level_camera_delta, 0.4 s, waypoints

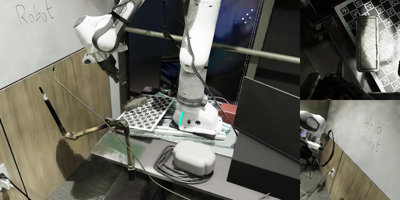R -133 614 1074, 42 89 15, 58 -14 -80, 76. Camera 790, 0 55 84, 100 0 0

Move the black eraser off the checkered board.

R555608505499498500495
